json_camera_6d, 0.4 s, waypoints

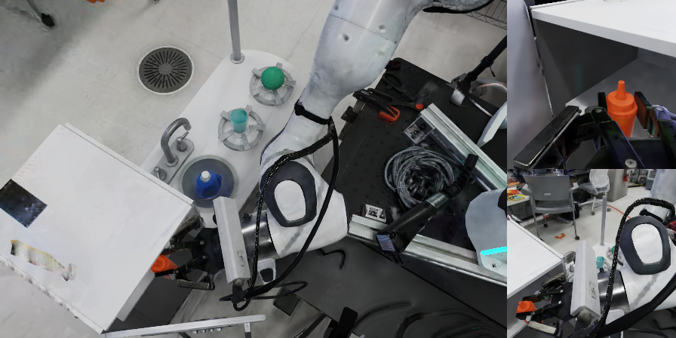R -169 174 762, -95 28 16, -21 -91 35, 33. Camera 1081, 0 -35 -94
{"arm": {"position": [-0.169, 0.174, 0.762], "rotation": [-0.248, -0.300, -0.921, -0.205, -0.913, 0.352], "gripper": 0.033}}

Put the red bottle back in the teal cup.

{"arm": {"position": [-0.142, 0.172, 0.750], "rotation": [-0.264, -0.261, -0.928, -0.274, -0.903, 0.332], "gripper": 0.000}}
